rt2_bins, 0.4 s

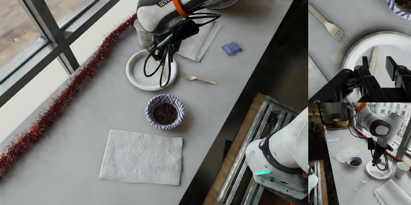R 483 -109 109, -20 8 -98, 48 88 -3, 34. Camera 247 339 750, 25 -37 -89, -84 -54 -1

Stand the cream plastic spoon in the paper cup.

0 141 118 109 132 131 110 154
